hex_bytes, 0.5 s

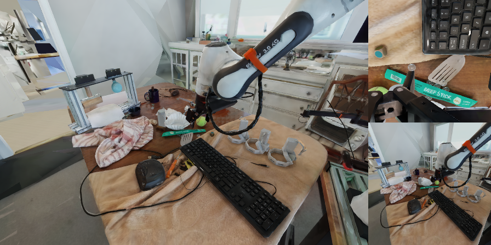R 64 383 606, -11 98 17, -83 0 -56, 88. Camera 530, -1 52 85, 100 2 0

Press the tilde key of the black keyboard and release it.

done
